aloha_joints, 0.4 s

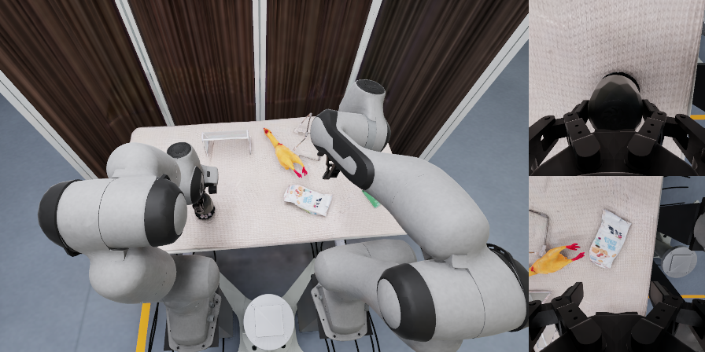R joints 4 -38 -4 -154 9 115 42, 335 -206 302, -2 18 -98, -100 -2 1, 85. L joints -2 -10 -2 -167 -5 158 45, 342 221 95, 1 -2 -100, -100 0 -1, 66. Camera -192 21 1113, 52 -4 -85, -7 -100 0
[-0.043, -0.168, -0.039, -2.916, -0.086, 2.755, 0.780, 0.78, 0.077, -0.668, -0.065, -2.683, 0.159, 2.001, 0.731, 1.00]

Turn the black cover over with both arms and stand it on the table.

[-0.187, -0.170, 0.290, -2.765, -0.715, 2.405, 1.472, 0.31, 0.302, -0.486, -0.242, -2.713, 0.644, 2.183, 0.469, 1.00]
